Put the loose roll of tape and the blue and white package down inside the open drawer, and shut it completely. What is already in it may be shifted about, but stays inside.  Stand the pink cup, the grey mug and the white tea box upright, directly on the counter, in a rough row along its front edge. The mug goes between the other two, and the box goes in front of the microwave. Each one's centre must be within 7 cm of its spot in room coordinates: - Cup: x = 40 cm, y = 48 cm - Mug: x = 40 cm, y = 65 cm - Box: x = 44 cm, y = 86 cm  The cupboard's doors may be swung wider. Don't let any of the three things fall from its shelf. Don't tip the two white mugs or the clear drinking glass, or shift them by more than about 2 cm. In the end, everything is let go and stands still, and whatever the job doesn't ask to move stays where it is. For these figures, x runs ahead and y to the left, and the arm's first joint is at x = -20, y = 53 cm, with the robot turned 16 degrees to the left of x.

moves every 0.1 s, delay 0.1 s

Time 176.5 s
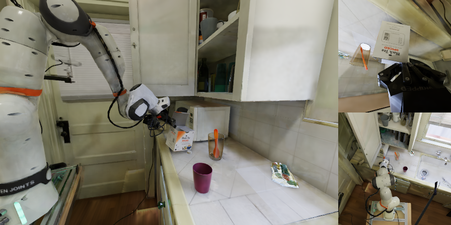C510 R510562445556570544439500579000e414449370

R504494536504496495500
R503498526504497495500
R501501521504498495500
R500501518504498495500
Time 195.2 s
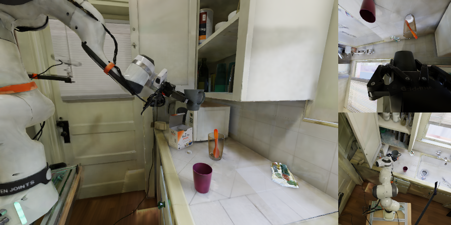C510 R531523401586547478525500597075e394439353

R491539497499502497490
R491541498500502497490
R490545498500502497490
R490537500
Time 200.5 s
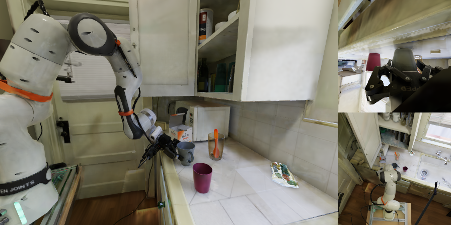C510 R525588399584544467537500593088e435460365

R498506500
R498506500
R498506500
R499506501
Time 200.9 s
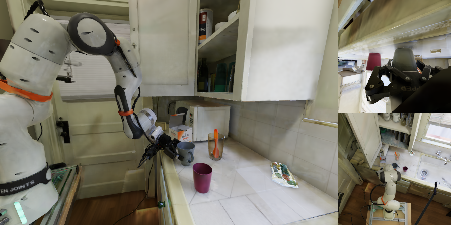C510 R524588399583544466538500592088e435460365

R499505501
R500504501
R493502504
R486499507
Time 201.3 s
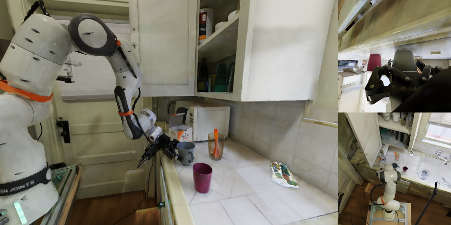C510 R523589399583545466538500592088e435460365

R480497510
R475495510
R470488509
R467480508
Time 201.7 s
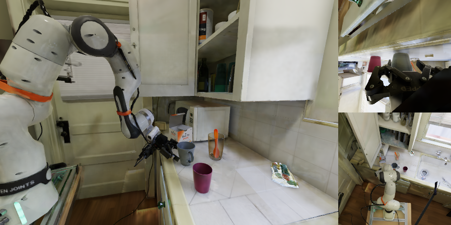C510 R517591404581547466538500593088e433459367

R467460507499500497500
R468443506499500496500
R471429503499499496500
R472422501498499496500
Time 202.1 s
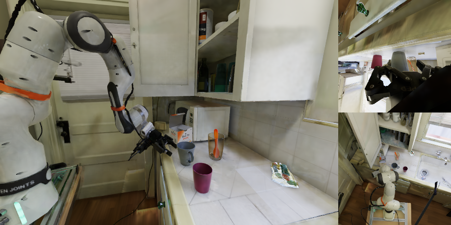C510 R508582409581548466539499592088e425454367

R479440496498499497500
R486461493498498498500
R492480491498498499500
R496493490
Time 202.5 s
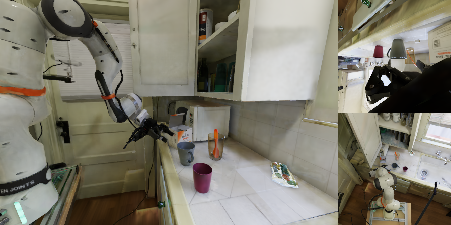C510 R504567410583545466538499592088e414447364

R497497492
R498497493
R500496495
R501495496
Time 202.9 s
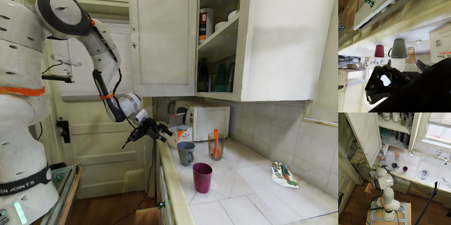C510 R503568408583545466538500593088e412446364

R501496498
R500498499
hold
hold
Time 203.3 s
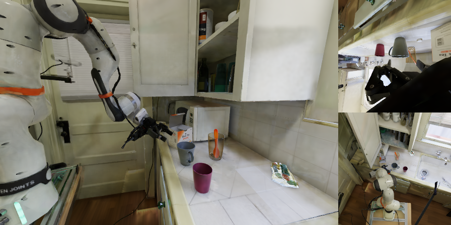C510 R503566408583545466538500593088e411445363

hold
hold
hold
hold
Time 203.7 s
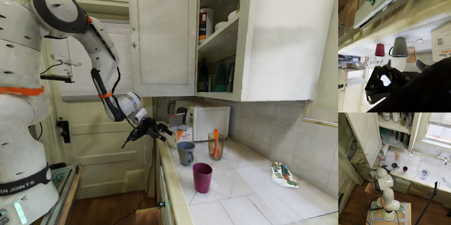C510 R503566408583545466538500593088e411445363

hold
hold
hold
hold
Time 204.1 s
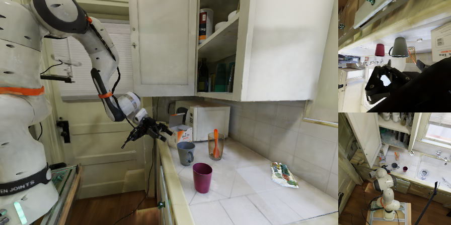C510 R503566408583545466538500593088e411445363

hold
hold
hold
hold
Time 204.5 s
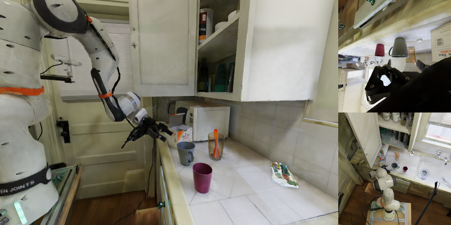C510 R503566408583545466537500593088e411445363

done
